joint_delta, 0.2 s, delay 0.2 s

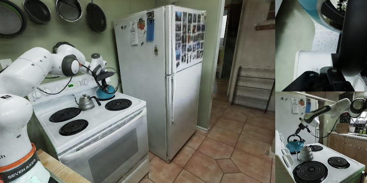R joints 17 59 11 -58 16 158 -52, 846 392 498, 52 45 -73, -79 57 -21, 28. Camera -76 -599 837, 78 51 -36, 52 -85 -8

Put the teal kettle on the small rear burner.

R515518487526494497519472
